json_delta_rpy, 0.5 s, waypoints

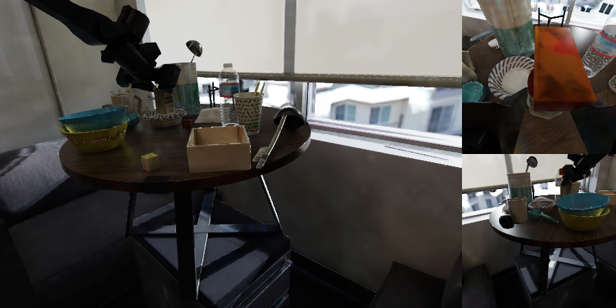R 530 41 137, 74 17 -65, 22 -98 -1, 44. Camera -6 -608 253, 74 56 -38, 59 -81 -5

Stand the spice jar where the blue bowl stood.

{"arm": {"position": {"x": -63.8, "y": -86.2, "z": -28.3}, "rotation": {"roll": 0.1, "pitch": 0.0, "yaw": -1.6}, "grip": 0.38}}
